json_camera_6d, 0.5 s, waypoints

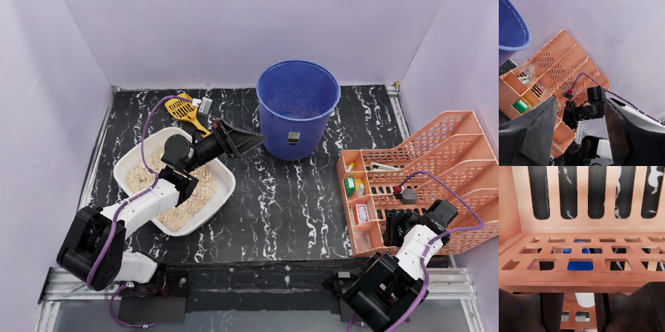R 427 211 971, -1 3 100, 100 -2 1, 27. L 23 -73 787, 86 -50 -1, 8 16 -98, 45. Camera 972, -1 -51 -86
{"right": {"position": [0.427, 0.211, 0.971], "rotation": [-0.019, -0.999, 0.032, 1.000, -0.019, 0.008], "gripper": 0.027}, "left": {"position": [0.023, -0.073, 0.787], "rotation": [-0.497, -0.850, -0.175, 0.080, 0.156, -0.985], "gripper": 0.045}}

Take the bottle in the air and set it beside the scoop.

{"right": {"position": [0.414, 0.196, 0.927], "rotation": [-0.004, -0.999, 0.047, 0.999, -0.002, 0.049], "gripper": 0.000}, "left": {"position": [0.023, -0.073, 0.787], "rotation": [-0.497, -0.850, -0.174, 0.079, 0.155, -0.985], "gripper": 0.046}}
